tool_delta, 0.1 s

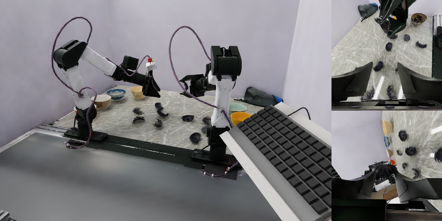R 89 407 1239, -59 32 74, 11 94 -32, 61. L -36 428 1238, 95 30 6, 4 8 -100, 78. Camera 592, 0 40 92, 100 0 0

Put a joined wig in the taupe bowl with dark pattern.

R502523501478504491493 L482503486499481515499
